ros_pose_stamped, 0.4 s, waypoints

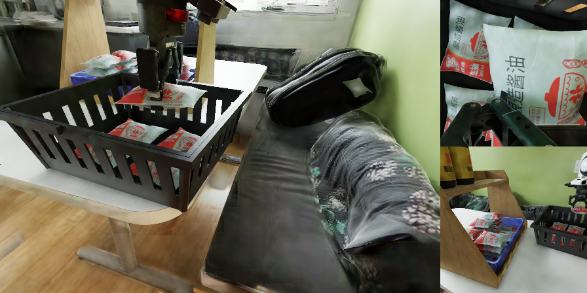R 495 -189 173, -4 3 -100, -85 -52 2, 71. Camera 248 -528 323, 67 54 -51, 65 -76 4
pose: {position: {x: 0.4951, y: -0.1886, z: 0.1733}, orientation: {x: -0.872, y: 0.489, z: 0.027, w: 0.004}}
gripper: {position: 0.0712}

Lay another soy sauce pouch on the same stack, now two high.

pose: {position: {x: 0.4872, y: -0.1801, z: 0.1871}, orientation: {x: -0.874, y: 0.485, z: 0.036, w: 0.018}}
gripper: {position: 0.0315}
